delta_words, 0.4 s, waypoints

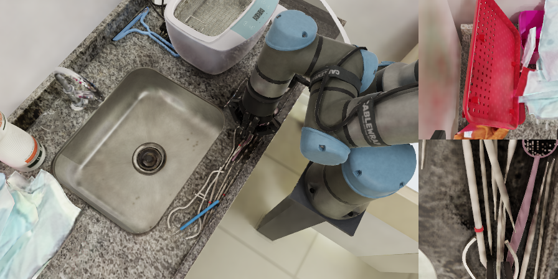R 93 731 300, -14 97 -22, 83 0 -55, 6. L -379 336 -182, -42 87 28, 55 0 84, 88. Camera 874, 0 93 36, 100 0 0

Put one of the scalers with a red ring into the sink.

R right 2 down 7 away 3 tipaway 0 close 1
